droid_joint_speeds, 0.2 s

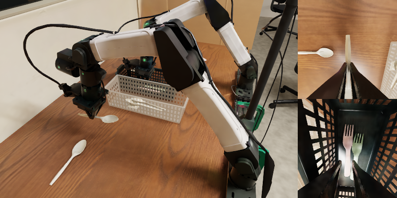R joints 21 129 104 -58 0 18, 433 -88 45, 10 4 -99, 4 -100 -4, 26. L joints -4 131 117 -65 1 -1, 488 227 89, 17 -1 -99, -4 -100 0, 9. Camera 120 633 540, 30 -74 -60, -93 -37 0

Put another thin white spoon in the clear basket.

[0.00, -0.11, 0.29, -0.43, 0.01, 0.02, 0.71, -0.43, -0.10, -0.02, -0.12, -0.10, -0.44, 1.00]
